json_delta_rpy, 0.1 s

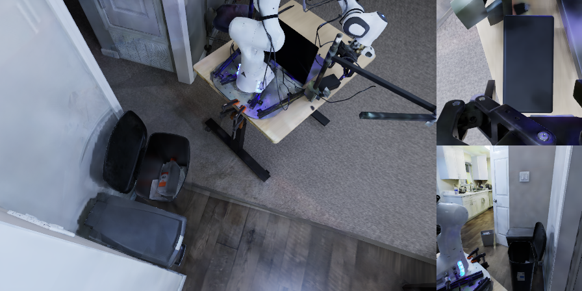R 290 357 98, -10 -33 -94, -95 30 0, 88. Camera 639 -798 1280, -34 30 -89, 67 74 0

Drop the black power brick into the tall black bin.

{"arm": {"position": {"x": -1.7, "y": -3.6, "z": -9.9}}}
